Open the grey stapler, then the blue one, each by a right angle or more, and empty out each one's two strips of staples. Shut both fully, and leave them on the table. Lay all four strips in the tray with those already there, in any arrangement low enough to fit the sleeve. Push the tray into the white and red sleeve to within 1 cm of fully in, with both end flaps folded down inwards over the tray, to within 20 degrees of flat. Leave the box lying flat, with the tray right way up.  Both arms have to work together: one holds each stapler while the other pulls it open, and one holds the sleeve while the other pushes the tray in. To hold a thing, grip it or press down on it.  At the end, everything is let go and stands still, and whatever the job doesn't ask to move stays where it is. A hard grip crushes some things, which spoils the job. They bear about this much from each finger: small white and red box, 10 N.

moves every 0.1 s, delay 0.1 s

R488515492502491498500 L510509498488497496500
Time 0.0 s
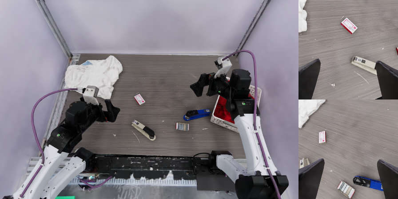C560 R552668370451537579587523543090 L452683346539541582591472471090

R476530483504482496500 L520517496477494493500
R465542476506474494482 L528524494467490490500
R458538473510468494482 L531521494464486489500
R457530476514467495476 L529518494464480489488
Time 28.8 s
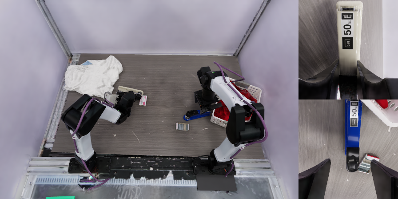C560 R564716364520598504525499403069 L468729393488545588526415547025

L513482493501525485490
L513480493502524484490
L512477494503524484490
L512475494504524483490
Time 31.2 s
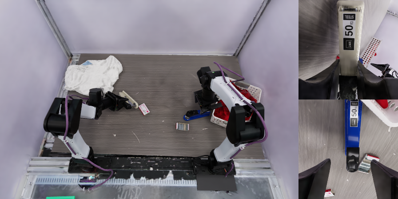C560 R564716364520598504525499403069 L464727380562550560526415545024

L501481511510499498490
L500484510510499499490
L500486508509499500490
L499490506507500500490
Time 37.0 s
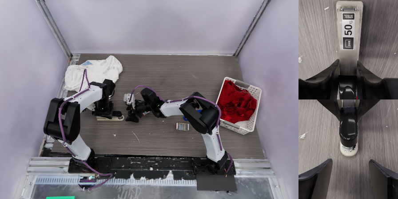C560 R463728358409541499499501600062 L442731357480598498499502600024

R501501500 L501499503
L501499503
L501500503
L501500503
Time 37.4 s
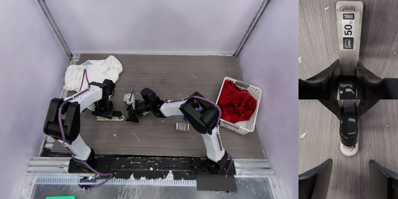C560 R463728358409541498499502600062 L442731357480598498499502600024

L501499503
L501499503
R495505500 L501499503501499499514
R489511499 L501500503501499499508
R484515499 L501500503501499499507
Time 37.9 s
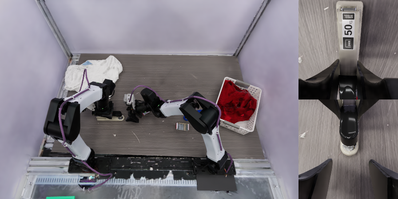C560 R463729358409542499499502600062 L442731357480598498500502600029

R480516498 L501500503
R482509497
R482502499501500503493
R483498501501500503493
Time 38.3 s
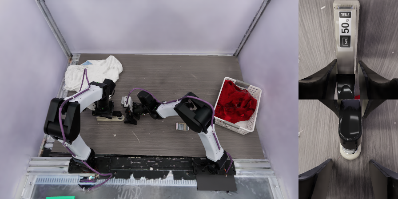C560 R460734357410544498499502600061 L442731358481598499500501600032

R483499501501500503495
R486501499
R487502498
R487502498
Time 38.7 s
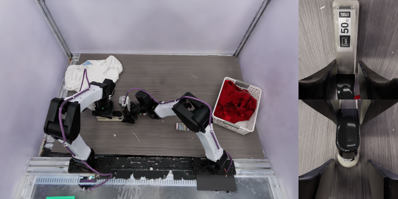C560 R457734358410543498499502600056 L442731358481598499500501600032

R485501499
R485501498
R488501498
R491502498
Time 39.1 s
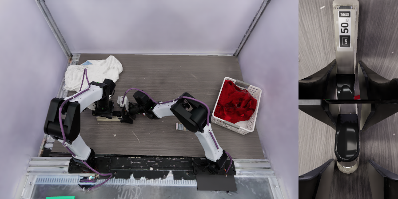C560 R455735358409542499499501600056 L442731358481598499500501600032

R494501498
R494501498
R494501498
R495501498
R495501498
R497501498
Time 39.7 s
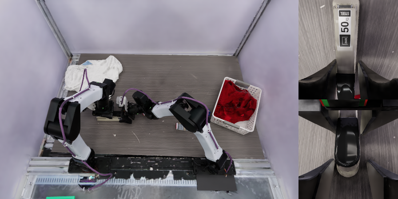C560 R453735358409542499499501600056 L442731358481598499500501600032

R498501499
hold
hold
hold
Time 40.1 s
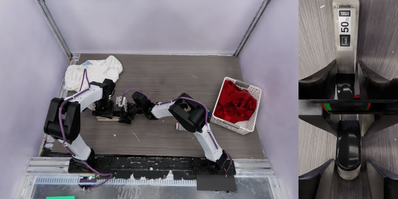C560 R452735358409541499499501600056 L442731358481598499500501600032

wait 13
R501501500500500500471 L499500499500500500467
R501501500500500500471 L499500500500500500467
R501501500500500500480 L500500500501500500476
R501501500500500499492 L500500501501500500476
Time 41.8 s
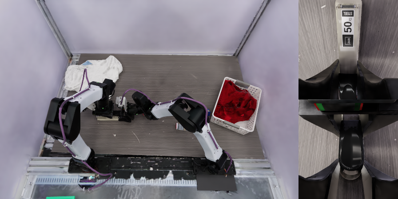C560 R452735358409541499499501600036 L442731358481598498499502600025

R501501499500500499492 L500500500501500500476
R501501500500500499492
hold
hold
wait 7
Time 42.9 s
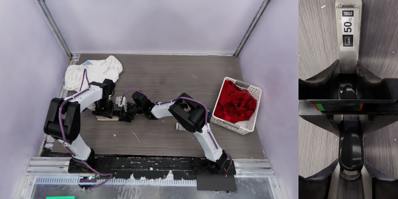C560 R452735358409541499499501600036 L442731358481598499499501600025

hold
hold
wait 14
R502501501 L498495500500499493490
R503501503 L497490500500498485490
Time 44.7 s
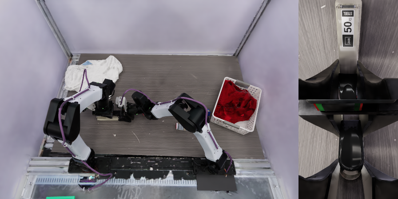C560 R452735358409541499499501600036 L442731358482598499499501600025

R503500503499499501490 L497484499500498477490
R503500503 L497481499501497474490
R503499501499498503490 L496480498501497475490
R502499501500497504490 L496480499501497476490
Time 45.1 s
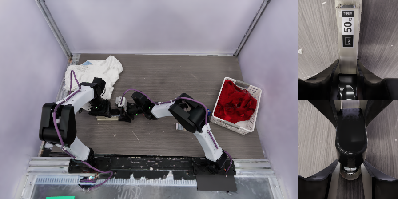C560 R452735358409541498498501600036 L441727357503600499499501600025

R502498502500497505490 L496478500501496477490
R502497502500497507490 L496476500502496477490
R503497503500497509490 L496475500502496477490
R503496504500497510490 L496473501503496478490
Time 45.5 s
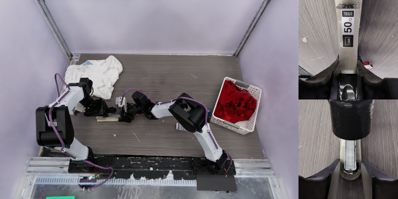C560 R452735357408540495496502600036 L440722356526597499497502600025

R503496505501497511490 L497472502503495478490
R503495506501497512490 L497471503504496479490
R503494507501497513490 L498469504504496480490
R503493507501498513490 L498467505504496480490
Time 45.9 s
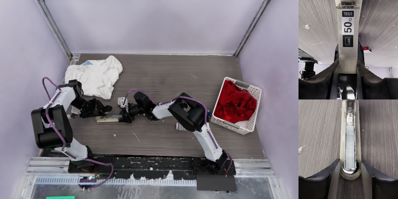C560 R452734356406534492493503600036 L438717355544590501494503600025

R503492508501498512490 L499466505504497481490
R504492508501498512490 L500464506504497481490
R505493508500498511490 L502463506504497481490
R506494507500499510490 L504463506504497480490
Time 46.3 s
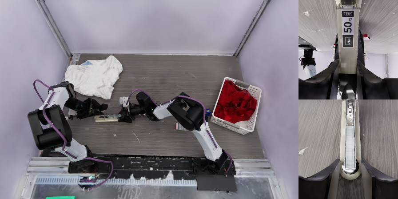C560 R452733356404526489490502599036 L436711354555583504490502600025

R506495506500499509490 L506462506503497481490
R506496506500499508490 L508461506503497480490
R506497507500498507490 L511459506504497481490
R507498506500498506490 L513457506504496480490
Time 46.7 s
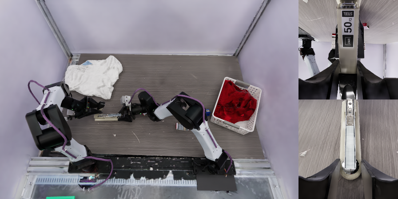C560 R452730356403520487487502599036 L435706354563578506489501599025

R507499505500498505507 L518456505503497480490
R506499504500498504500 L522452505503497480490
R506500503500498503500 L525450505504497480490
R505499503501498504500 L524451505504496481490
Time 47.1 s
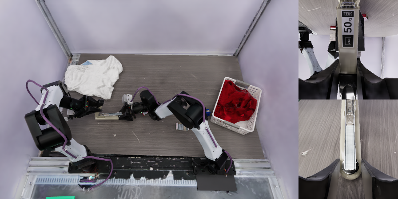C560 R453729357403517485486504599036 L436702355568573508487501599025

R504499503502498504500 L524452505503496482490
R503498502502498504500 L524455506502496483490
R502498502503498504500 L522458506501496483490
R502497502503498504500 L522460507501495483490
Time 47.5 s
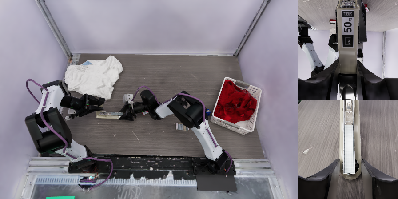C560 R454730357403517484485505599036 L439698354570571509487499599025

R502497502503498504500 L522460507501495483490
R501496502503498504500 L522460507501495483490
R501495502504498504500 L521461507501495483490
R500495502504499504500 L518463507501495484490
